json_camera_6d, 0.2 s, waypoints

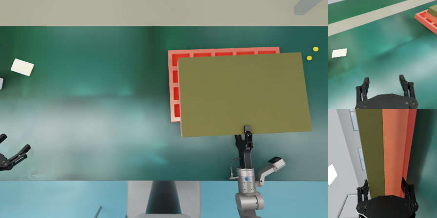R 288 72 666, -5 -99 11, 0 11 99, 72. L -437 100 531, 31 -67 68, 92 38 -5, 72. Camera 735, 0 -11 -99
{"right": {"position": [0.288, 0.072, 0.666], "rotation": [0.999, -0.047, 0.004, 0.001, 0.112, 0.994], "gripper": 0.072}, "left": {"position": [-0.437, 0.100, 0.531], "rotation": [0.228, -0.639, -0.735, 0.923, 0.381, -0.046], "gripper": 0.072}}

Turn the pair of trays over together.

{"right": {"position": [0.288, 0.062, 0.667], "rotation": [0.999, -0.043, 0.003, 0.002, 0.111, 0.994], "gripper": 0.072}, "left": {"position": [-0.437, 0.100, 0.531], "rotation": [0.228, -0.639, -0.735, 0.923, 0.381, -0.046], "gripper": 0.072}}
